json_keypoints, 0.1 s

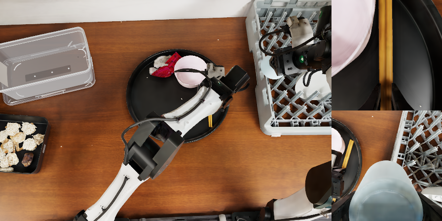R 418 -298 240, 47 10 -88, 19 -98 -1, 64. L 424 -127 19, 46 -1 -89, -7 -100 -2, 13. Camera 28 47 893, 37 -2 -93, -5 -100 0
{"right": {"points": [361.5, -309.8, 345.4, 410.3, -256.5, 240.7, 426.3, -339.1, 239.9]}, "left": {"points": [368.1, -125.6, 125.9, 422.4, -143.4, 19.1, 424.6, -110.3, 19.8]}}

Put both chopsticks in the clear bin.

{"right": {"points": [361.7, -309.8, 345.1, 410.9, -259.1, 240.4, 425.9, -336.5, 239.6]}, "left": {"points": [361.9, -126.9, 163.7, 421.1, -147.6, 60.4, 423.0, -119.3, 59.7]}}
